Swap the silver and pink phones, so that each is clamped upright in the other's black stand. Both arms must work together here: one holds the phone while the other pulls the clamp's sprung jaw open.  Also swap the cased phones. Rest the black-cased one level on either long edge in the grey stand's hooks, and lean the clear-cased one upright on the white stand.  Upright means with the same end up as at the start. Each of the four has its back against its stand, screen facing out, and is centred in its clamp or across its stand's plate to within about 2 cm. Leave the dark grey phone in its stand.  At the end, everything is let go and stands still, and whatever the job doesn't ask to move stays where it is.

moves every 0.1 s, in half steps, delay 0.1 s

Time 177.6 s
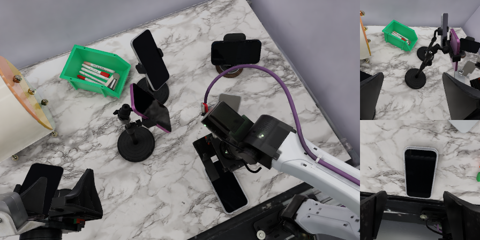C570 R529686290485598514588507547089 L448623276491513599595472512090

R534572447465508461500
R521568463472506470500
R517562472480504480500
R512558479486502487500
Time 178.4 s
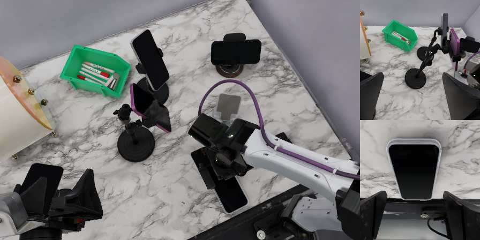C570 R532700285500600501590500543089 L448623276491513599595472512090

R514516484491500490500
R507508490494502493500
R506506492494502493500
R502502495495502496500
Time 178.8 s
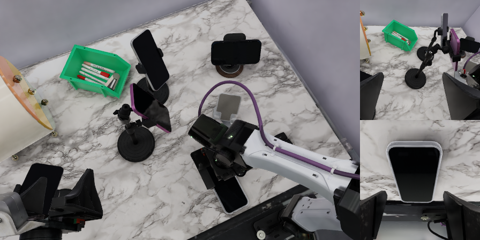C570 R532701286499600501590500543089 L448623276491513599595472512090

R502500495495502496500
R503500493495502496500
R504500491495500496500
R504500491494500493500
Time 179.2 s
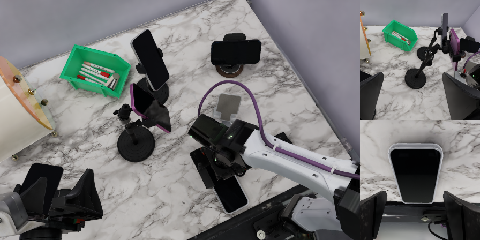C570 R531701286499600502590501543089 L448623276491513599595472512090

R506500492494500493500
R507500490494502493500
R506500492494502493500
R505500493495502496500
R505500493495500496500
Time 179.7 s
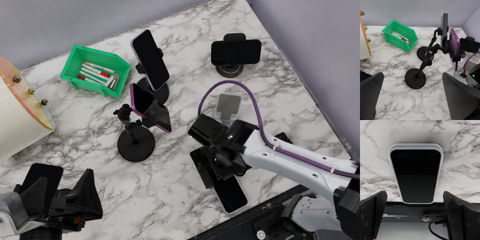C570 R531701286499600501590500543089 L448623276491513599595472512090

R502500495
hold
hold
hold
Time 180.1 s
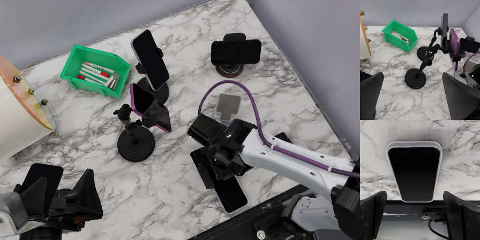C570 R532701286501600500591499542089 L448623276491513599595472512090

hold
R500518500
R500536500503500499500
R500546500
R503554497
R508552497503500499500
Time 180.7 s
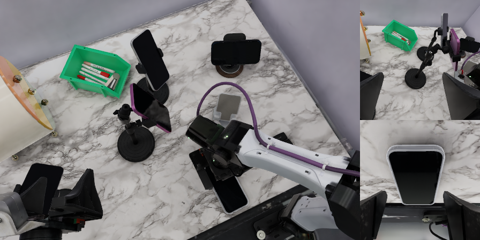C570 R531704285501600499590499543089 L448623276491513599595472512090

R508546497
R507538499
R508534497
R513532495502500496500
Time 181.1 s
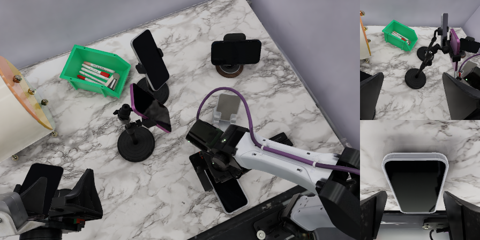C570 R531709285501600500590499543089 L448623276491513599595472512090

R516528494
R511516496502500496500
R505506502502500501500
R505504502
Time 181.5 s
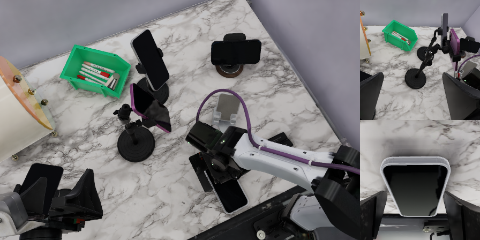C570 R531710285501600500590499543089 L448623276491513599595472512090

R505504502
R505504502
R505504502
R505504502
R504504502
R504504500
R506504501
R507502499
hold
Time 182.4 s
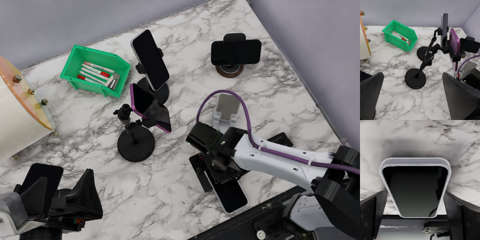C570 R532711284501600500590499543089 L448623276491513599595472512090

hold
hold
hold
hold
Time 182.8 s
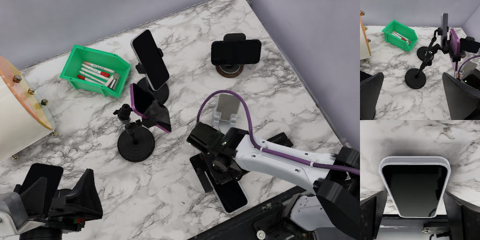C570 R532711284500600500590500543089 L448623276491513599595472512090

R502502501501500498460
R502502501501500498460
R500502500501500498460
R500500500501500498460
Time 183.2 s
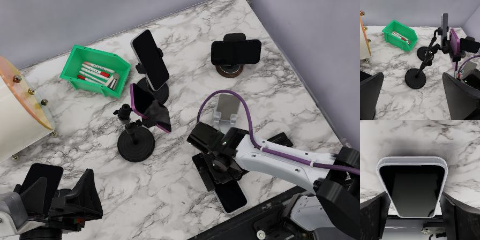C570 R532711285501600501590499543076 L448623276491513599595472512090

R500500500501500498460
R500500500501500498460
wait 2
R503478499
R505454498499502497490
R505426504505504498490
